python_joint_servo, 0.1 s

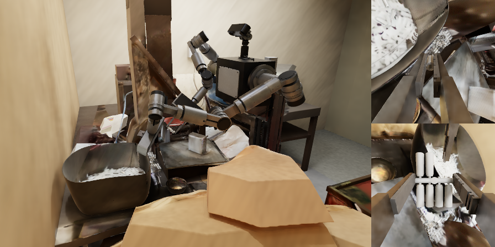R joints 29 127 -32 -77 64 54 66, 438 96 190, 75 31 -59, 66 -48 58, 45. L joints -149 -100 88 -49 -38 100 21, 567 140 136, -2 -70 -71, -61 -55 57, 8. Camera 748 1148 617, -32 -88 -34, -94 34 0
right.servo_j([0.514, 2.209, -0.558, -1.336, 1.126, 0.937, 1.159])
right.gripper.move(0.045)
left.servo_j([-2.601, -1.750, 1.542, -0.856, -0.666, 1.749, 0.361])
left.gripper.move(0.008)

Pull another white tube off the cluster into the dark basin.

right.gripper.move(0.030)
left.servo_j([-2.596, -1.757, 1.578, -0.885, -0.617, 1.706, 0.318])
left.gripper.move(0.000)
